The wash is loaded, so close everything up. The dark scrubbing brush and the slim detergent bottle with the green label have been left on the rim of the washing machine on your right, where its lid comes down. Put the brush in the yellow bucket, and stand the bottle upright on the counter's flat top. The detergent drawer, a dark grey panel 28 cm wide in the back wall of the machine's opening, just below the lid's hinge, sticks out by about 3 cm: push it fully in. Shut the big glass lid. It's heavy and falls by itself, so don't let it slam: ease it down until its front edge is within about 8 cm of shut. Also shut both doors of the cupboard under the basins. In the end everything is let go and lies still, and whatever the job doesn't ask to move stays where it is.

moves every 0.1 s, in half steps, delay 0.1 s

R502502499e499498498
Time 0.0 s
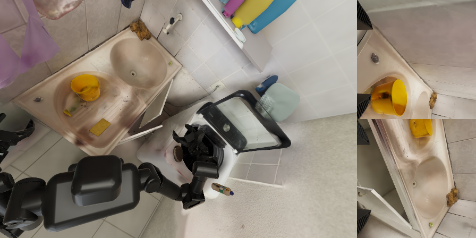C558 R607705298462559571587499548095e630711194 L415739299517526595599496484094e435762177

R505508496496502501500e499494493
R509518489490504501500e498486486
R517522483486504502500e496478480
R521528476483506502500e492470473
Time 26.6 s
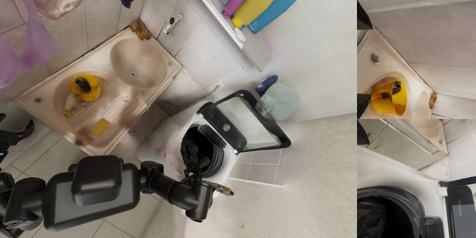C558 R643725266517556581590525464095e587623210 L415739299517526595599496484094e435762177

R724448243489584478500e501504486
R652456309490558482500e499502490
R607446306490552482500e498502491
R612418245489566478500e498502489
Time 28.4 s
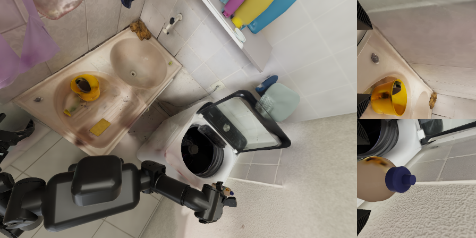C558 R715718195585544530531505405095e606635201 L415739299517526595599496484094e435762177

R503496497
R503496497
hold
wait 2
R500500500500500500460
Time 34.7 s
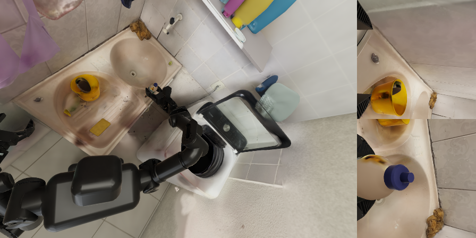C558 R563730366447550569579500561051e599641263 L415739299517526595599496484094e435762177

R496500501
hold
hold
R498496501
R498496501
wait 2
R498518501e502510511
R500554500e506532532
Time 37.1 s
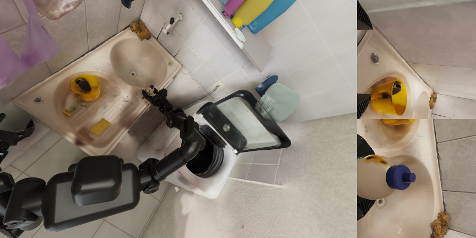C558 R562740366446549569579500561051e601648270 L415739299517526595599496484094e435762177

hold
hold
R499500498500500500540
R499500498500500500540
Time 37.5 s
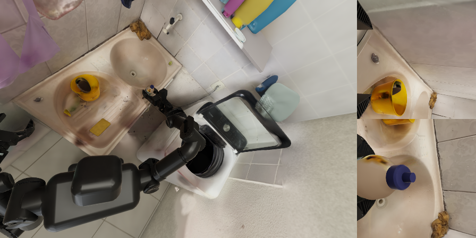C558 R562740366447549569579500561052e601648270 L415739299517526595599496484094e435762177

R499502498500500500540
R500500500500500500524
R500500500500500500509
hold
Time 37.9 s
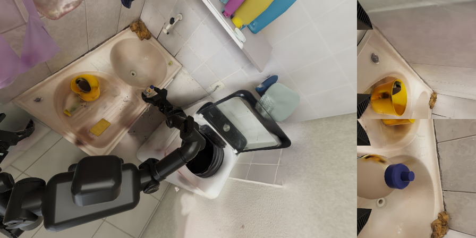C558 R561740366446549569579500561094e601647269 L415739299517526595599496484094e435762177

hold
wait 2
R522470473
R543442446
R557424434
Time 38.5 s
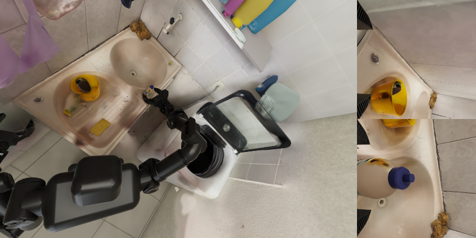C558 R564737362446549568579501562095e602644265 L415739299517526595599496484094e435762177

R559422430
R549428447508500493500
R541438464512500487500
R548444458516498478500
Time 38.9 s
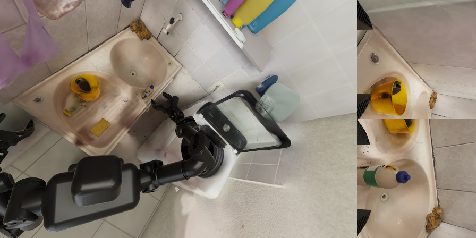C558 R574722350448549570578496562095e602634248 L415739299517526595599496484094e435762177

R560444447522498470500
R570446444523500469500
R571446441521498469500
R572444442522498467500
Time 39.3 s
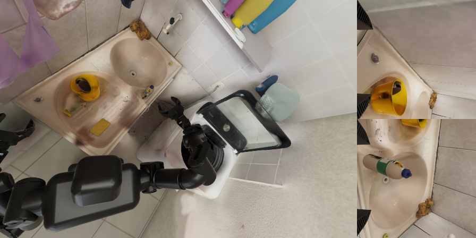C558 R585711339456548575573470562095e597627235 L415739299517526595599496484094e435762177

R570444444523500469500
R572444442525500470500
R572442442523498469500e500502418
R563450453520500474500e504506425
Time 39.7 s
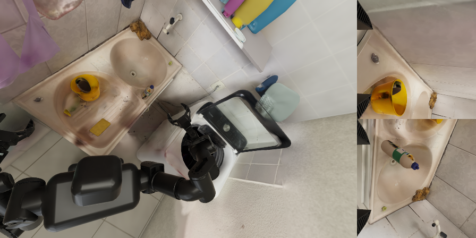C558 R598700326464545582561444557095e594624222 L415739299517526595599496484094e435762177

R552456465517502480500
R527476482509500489500
R512490495
hold
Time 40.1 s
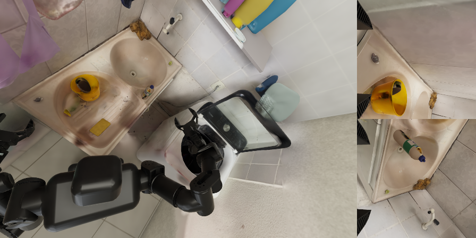C558 R606693321469541586553433551095e594625212 L415739299517526595599496484094e435762177

hold
hold
R518476490507502496460
R534452481516502494460
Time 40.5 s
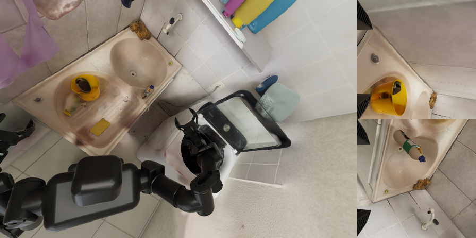C558 R607692320469540586553432551093e594626210 L415739299517526595599496484094e435762177

R559438467526506490460
R574438457533506487460
R566448461530506489460
R556458470525506492460
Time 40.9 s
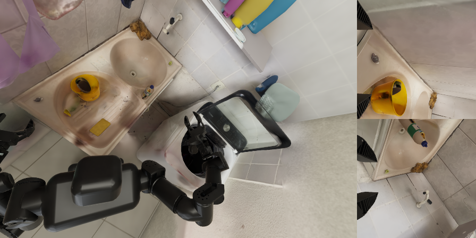C558 R618681313474526593548420535043e597630200 L415739299517526595599496484094e435762177

R528478483513502497463
R510492494504502499478e507512483
R500500500500500500492e502506490
hold
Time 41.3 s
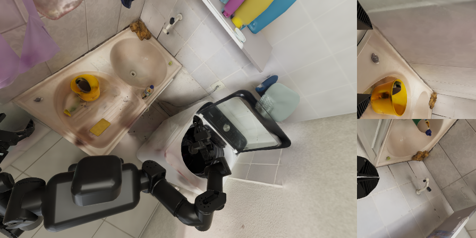C558 R624677310477518596546416527000e600634194 L415739299517526595599496484094e435762177

hold
hold
R513508497497502497500e506506495
R552536486492506491500e524524485
R607576473483510483500e547550472
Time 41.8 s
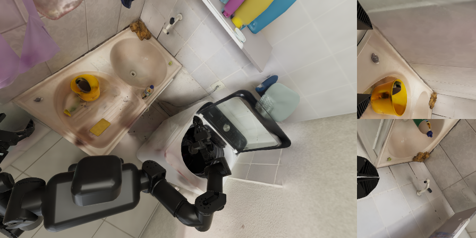C558 R626679309478521595545415529000e602636193 L415739299517526595599496484094e435762177

R659612460475518477500e566576466
R695638449469526474500e573594468
R712660442463530476500e574608478
R717672438460534479500e574616494
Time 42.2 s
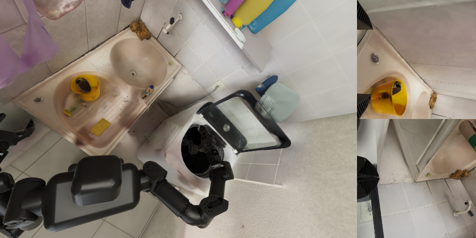C558 R659706300496544590535416543000e614652188 L415739299517526595599496484094e435762177

R705668437459536480500e565612507
R680650438461534483500e554602519
R647620449467530486500e542586527
R609586461475524490500e531564526
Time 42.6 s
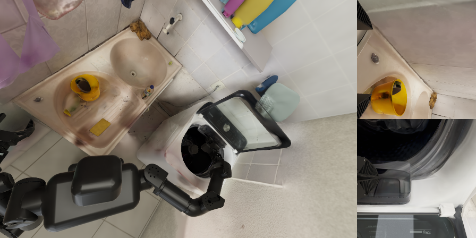C558 R699740287524568569535427559000e627672189 L415739299517526595599496484094e435762177

R561548479486514496500e517538520
R523518490494506500500e507514508
R507504496
hold
